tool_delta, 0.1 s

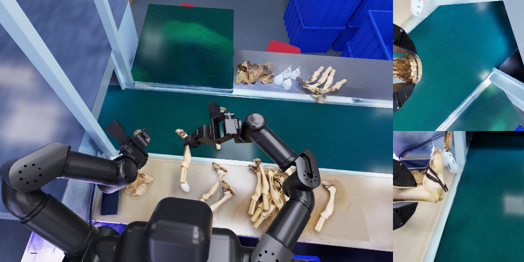R -25 979 459, -70 72 -1, 71 70 5, 21. L -230 949 482, -11 72 69, 77 -37 51, 43. Camera 1158, 1 88 47, 100 -2 0

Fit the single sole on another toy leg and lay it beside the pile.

R508477517511498501479 L506534507492501507457
